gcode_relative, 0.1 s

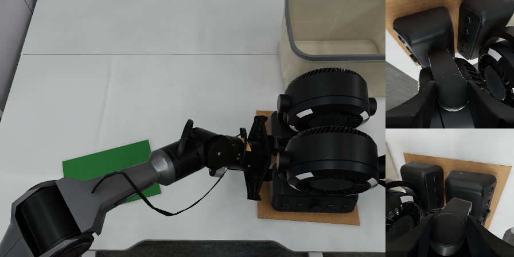R 245 -377 190, 38 25 -89, -92 8 -37, 40. L 267 -160 185, 18 -70 -69, 93 -10 35, 37. Camera 0 3 854, 45 2 -89, 2 -100 -2

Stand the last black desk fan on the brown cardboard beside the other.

T1 G91 G1 X0.3 Y-0.4 Z0.4 A-0.1 B-0.2 C-0.1 S19.5
T2 G91 G1 X-0.1 Y-0.1 Z0.3 A0.0 B0.0 C0.0 S19.9
